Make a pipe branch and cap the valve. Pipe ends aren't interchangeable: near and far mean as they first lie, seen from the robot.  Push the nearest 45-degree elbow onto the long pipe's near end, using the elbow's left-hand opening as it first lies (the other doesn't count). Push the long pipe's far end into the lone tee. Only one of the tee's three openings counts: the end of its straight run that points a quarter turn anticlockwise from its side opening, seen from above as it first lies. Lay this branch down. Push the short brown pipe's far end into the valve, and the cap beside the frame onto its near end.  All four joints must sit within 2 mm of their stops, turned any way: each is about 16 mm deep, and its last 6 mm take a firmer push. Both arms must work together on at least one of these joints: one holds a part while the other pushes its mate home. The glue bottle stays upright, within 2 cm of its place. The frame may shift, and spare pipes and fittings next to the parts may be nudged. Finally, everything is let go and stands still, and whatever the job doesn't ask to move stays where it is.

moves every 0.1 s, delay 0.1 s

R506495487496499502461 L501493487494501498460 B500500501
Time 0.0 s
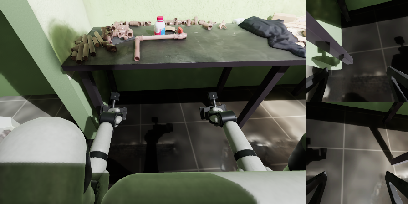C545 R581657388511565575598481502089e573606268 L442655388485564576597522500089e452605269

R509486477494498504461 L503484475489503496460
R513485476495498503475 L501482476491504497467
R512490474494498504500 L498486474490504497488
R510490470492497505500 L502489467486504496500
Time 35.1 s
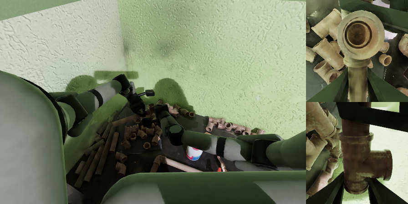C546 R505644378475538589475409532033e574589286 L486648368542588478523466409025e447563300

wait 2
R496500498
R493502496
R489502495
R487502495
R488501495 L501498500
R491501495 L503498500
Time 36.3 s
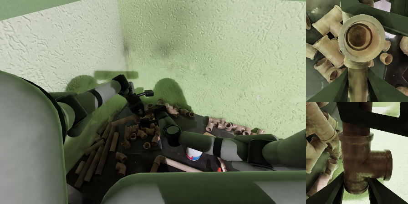C546 R503645378476538589474409531033e572589286 L485648368541589478524467409025e447563300

R496501497 L503498499
R499500499 L503498500
R502498500 L503497501
R504497502 L503497501
R506496503 L503497500
R506496504 L501497501
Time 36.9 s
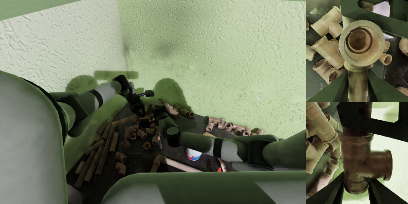C546 R503645377475538589474409531033e573590286 L486648367541588478524466409025e447563300

R505497503 L500497501
R504497503 L500498501
R504497503
R503497503
R503497503
R503498502
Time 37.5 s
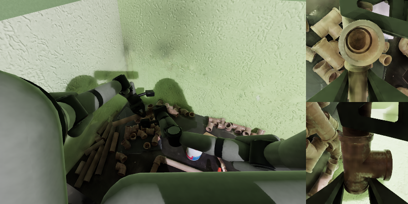C546 R503645377475538589474409532033e573589286 L486648367541588478523466409025e447563300

R503498502
R502498502
R502499501
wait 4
R501499501500500499520
R501499501500500499520
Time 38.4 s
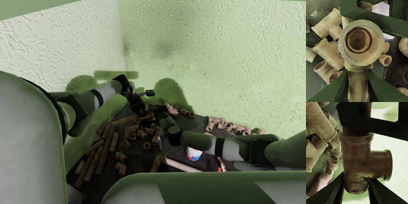C546 R503644378475538589474409532034e574589286 L486648368541588478523466409025e448563300

R501498501500500500518
R500498500 L496500499
R499497500 L496500499
R499497500 L496500499
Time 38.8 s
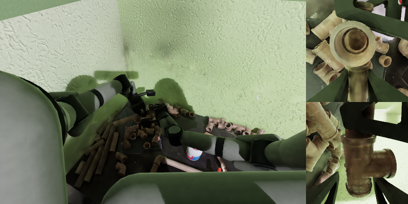C546 R504645378475539589474409533052e574589286 L487648368542588478523466409025e448563300

R499497500 L496500499
R502492487 L497499500
R507487473 L498499500
R510489467 L498498500500500499490
R504499472493502500500 L500488507502496494490
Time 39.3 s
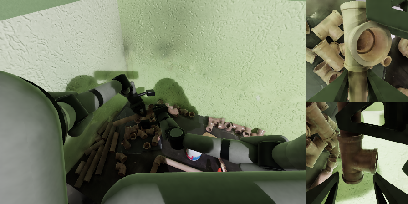C546 R504640371473537589475408531052e578588284 L487647368542588478523466409025e447563300

R496503477488504502500 L502478513504492490490
R488508479484504504500 L500471518506490487490
R483513477483503505500 L502468520506490486490
R482511479483504505500 L501471519506489486490
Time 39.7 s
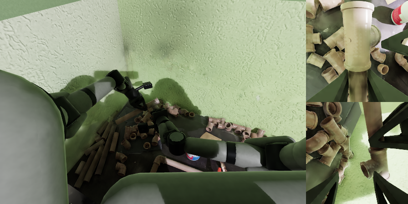C546 R500641361475552582481415548052e580588283 L490635375560580489526468409025e442563297

R479509479483504505500 L498475517505488487490
R478509479484503506500 L496476516505489487490
R479509479484503506500 L498475517506489487490
R481510479483504505500 L499474517506489487490
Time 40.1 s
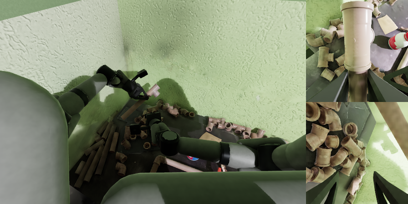C546 R493644354473565571488425565052e577590283 L491625381574568503533469411025e438565295

R481509479483504505500 L499475516505489487490
R480507480483504506500 L498476516505489487490
R480508480483505505500 L498476516505488486490
R480508480483505505500 L498476515505488486490
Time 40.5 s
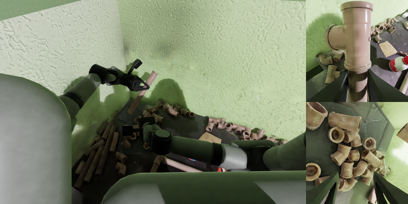C546 R485647346471578556497441581052e572592283 L493613388584550520539469413025e436569292

R479508479483504506500 L498478514505489486490
R482510480483504505500 L497478514505489487490
R482512479483504504500 L498478515505489486490
R480510478483504505500 L501476514506489486490
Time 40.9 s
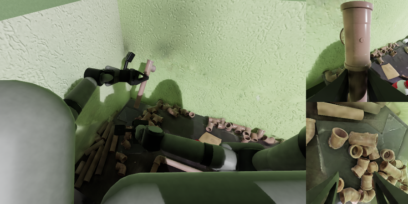C546 R475650337466587537505463593052e564595282 L492601395588528539547467418025e436575288

R480508478483504505500 L503476514506489485490
R481509478483504505500 L502477513505490485490
R480509478483504505500 L501478513505489485490
R482509479484504505500 L501479512505490487490
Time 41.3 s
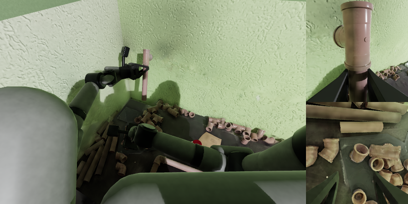C546 R467652330461589521511482598052e558598281 L492592400585508551551464421025e439581287

R484507481486503504500 L502482510504492488490
R488506485488503502500 L500486509503493490490
R494504490492502501500 L500492505501495495490
R495503492494502501500 L500493504501496496490
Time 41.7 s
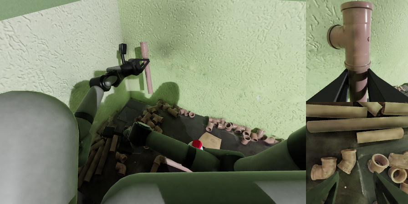C546 R461654324456590507515499599052e553599279 L493584404580492560553461425025e443586286

R495505491493502501500 L498492505501496495490
R494505490493502501500 L498493505501496495490
R495504491493501501500 L499494504501496496490
R496504491494501501500 L499494504502496496490
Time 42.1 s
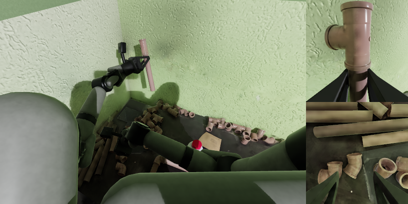C546 R459655322454589502516506599052e551600278 L493582405577487563554460426025e445588286

R496503492494502501500 L498493505502496495490
R495504491494502501500 L498494505501496495490
R498503494495501500500 L498498504500497497490
R500502496497501500500 L498501502
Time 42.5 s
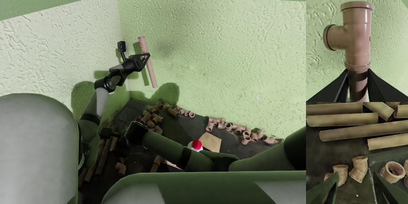C546 R457656320453588499517510598052e549600278 L493579406574481565554459426025e447589286

R501502497 L497502501
R502502498 L497502502
R502502497 L497502502
R502502498 L497501502
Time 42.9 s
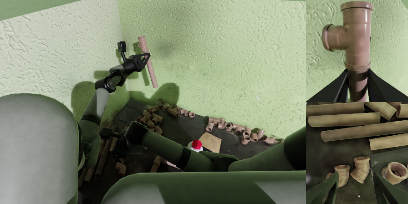C546 R457656320453588498517512598052e549600278 L493579406574481565554459427025e447589286

R502502498 L498500501
hold
hold
hold
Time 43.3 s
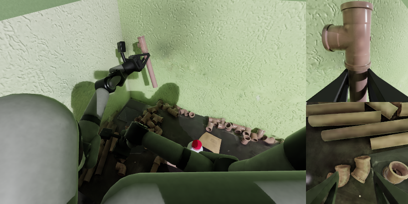C546 R457657319453588497518512598052e548601277 L493579407573481566555459427025e447589286

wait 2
R498512504497502499500
R496523508495503498500
R495520506496502499500
R493510503
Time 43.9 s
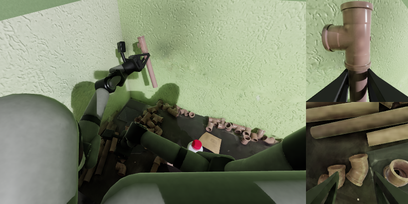C546 R458665321456590493522518596052e546600278 L493579407573481566555459427025e448589286

R494509502
R496506502
R499507501500501500500
R498506504
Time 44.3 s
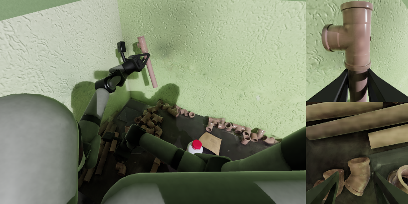C546 R456669320455589492522520596052e543600277 L493579407573481566555459427025e448589286

R498507504
R498503502
R498502503
R498502504
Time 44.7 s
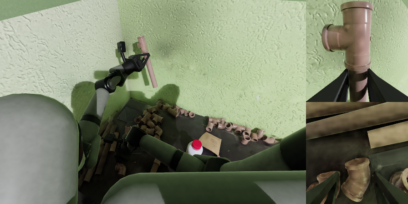C546 R456671320454589492522520595052e543601277 L493579407573481566555459427025e448589286

R499505503
R499505502
R499503503
R498500503501500500460
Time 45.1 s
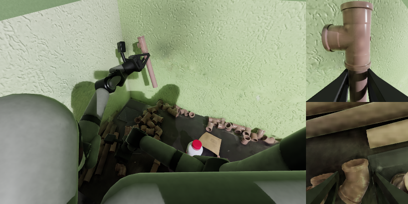C546 R456673321454589492522520595052e542601277 L493579407573481566555459427025e448589286

R499500502501500500460
R499500501501500500460
R499499501501500500460
R500499501501500500460
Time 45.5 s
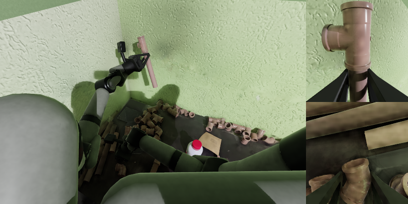C546 R456674321454589492522520595041e542601277 L493579407573481566555459427025e448589286

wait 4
R500484500501500501490
R499469501501500502490
R499461500501500503490
R500472500
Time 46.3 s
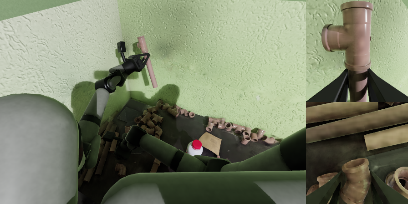C546 R455665322452588495523518596041e544601276 L493579407573481566555459427025e448589286

R507475504499502505490 L500498499
R512472507498503509490 L500498498500501501490
R512472509498504509490 L500499498
R517482513496505508490 L501496497501502501490
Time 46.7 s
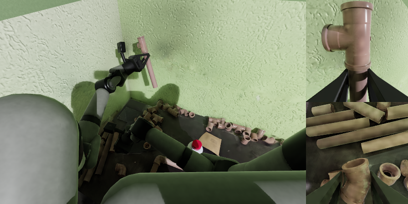C546 R457655325444583498525519595041e549602276 L493579407573481566555458427025e447589285

R521488516494506509490 L502495495
R527490523494507508490 L502495493502502501490
R517492513496504506490 L502497495
R514489512496503507490 L502500495501502501490
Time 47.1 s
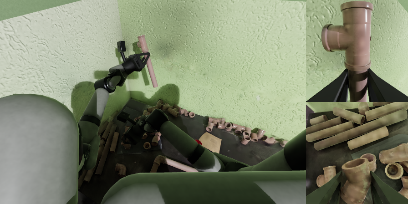C546 R467650335436577500533527590041e556603274 L493578405574480565554460426025e447590285

R517488516495504510490 L502498494502503501490
R525488524495507510490 L503496493502503501490
R517491514496505506490 L502497495
R513489511496503507490 L503497495502502501490
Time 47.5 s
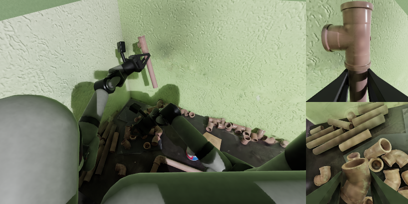C546 R474647343429570502537535586041e559604274 L494578404575479563553461425025e447590284

R516486516495504510490 L503497494502502501490
R525486526495507510490 L503496493502502502490
R515489516497504507490 L502497494
R512488514497504507490 L502497495501502501490
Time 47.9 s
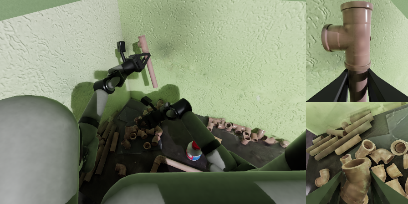C546 R482643351422562505540543581041e560604274 L494577403575478562552462423025e446590284

R516485518496505509490 L503499494501503501490
R524484526495507510490 L503498493502503501490
R513487516497503508490 L502497494
R510483517498503508490 L503497494
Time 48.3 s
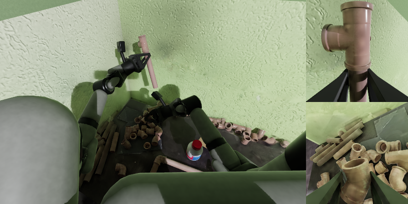C546 R491641358417555509542552574041e561604275 L494576401577478560551464422025e445590283

R515480522497505510490 L503497494502502502490
R522480528496507511490 L503497494502503502490
R513484519498504508490 L502498494501503501490
R509481518498503508490 L503497494
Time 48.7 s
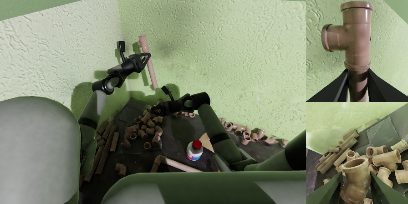C546 R500637367413546515543560567041e561603278 L494575400578477559550465421025e445591282

R510479520497504509490 L504497494501502501490
R516479523498505508490 L503498495
R510481517499503507490 L502499495501502501490
R502485508499501505490 L502500496
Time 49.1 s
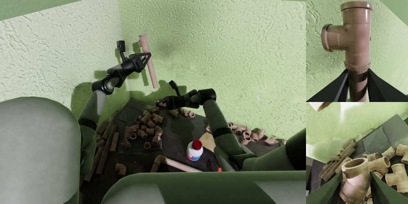C546 R505632374410539519542566562041e561601281 L495575399578477558549466420025e445591282

R497483505500500503490 L502499496
R495480505500499503490 L502499497
R496480506 L502499497
R497480506 L502499498
